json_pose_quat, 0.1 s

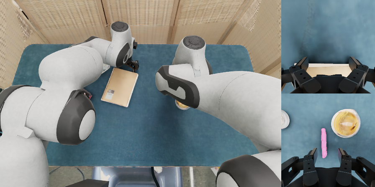R 576 -143 100, 0 0 -100, -98 -18 0, 45. L 698 121 15, 0 0 -100, -19 -98 -1, 85. Camera 214 -11 851, 37 4 -93, 10 -100 0
{"right": {"position": [0.576, -0.143, 0.100], "rotation": [0.001, -0.767, 0.641, 0.001], "gripper": 0.045}, "left": {"position": [0.698, 0.121, 0.015], "rotation": [0.002, -0.995, 0.097, -0.002], "gripper": 0.085}}

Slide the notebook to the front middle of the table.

{"right": {"position": [0.575, -0.144, 0.104], "rotation": [0.003, -0.765, 0.644, 0.002]}, "left": {"position": [0.705, 0.119, 0.016], "rotation": [0.001, -0.995, 0.096, -0.003]}}
